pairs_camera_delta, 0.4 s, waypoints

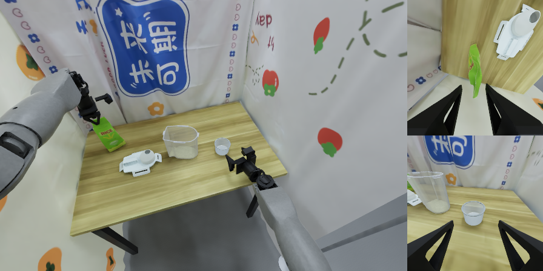R 152 86 882, -44 -55 71, 89 -34 29, 88. L -501 -73 845, -3 62 78, 54 67 -51, 46. Base. Head 10 49. Camera 815, -2 -66 -75

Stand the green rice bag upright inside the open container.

R: position x=+1 y=-1 z=+0 rotation rx=+0.2 ry=+0.3 rz=+0.2 grip=+2 | L: position x=+12 y=+10 z=+14 rotation rx=-0.2 ry=+0.7 rz=+0.2 grip=-45 | base forward=+0 left=+0 turn_left=+0.0 | head pan=+0.0 tilt=+0.3
